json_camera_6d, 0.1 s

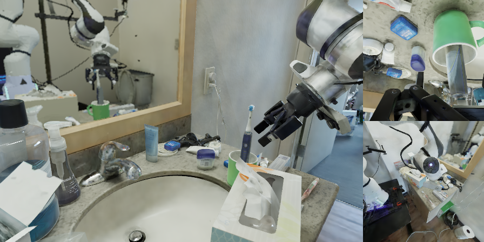R 205 42 642, -67 65 35, -15 34 -93, 78. Camera 386, 4 -94 -33
{"arm": {"position": [0.205, 0.042, 0.642], "rotation": [0.725, 0.675, 0.133, -0.149, 0.343, -0.928], "gripper": 0.078}}

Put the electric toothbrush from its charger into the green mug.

{"arm": {"position": [0.247, 0.000, 0.608], "rotation": [0.713, 0.691, 0.120, -0.146, 0.314, -0.938], "gripper": 0.088}}
